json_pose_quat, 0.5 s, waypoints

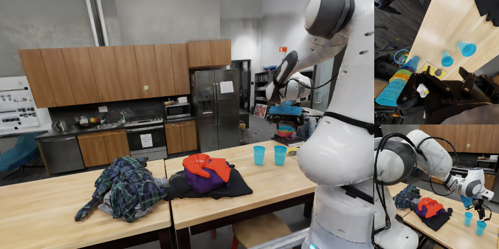R 437 -309 260, 9 -18 -98, 88 48 -1, 88. Camera -208 434 566, 94 -23 -26, -26 -96 -9
{"arm": {"position": [0.437, -0.309, 0.260], "rotation": [0.086, 0.508, 0.855, -0.054], "gripper": 0.088}}

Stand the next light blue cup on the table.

{"arm": {"position": [0.439, -0.311, 0.261], "rotation": [0.087, 0.508, 0.855, -0.056], "gripper": 0.089}}
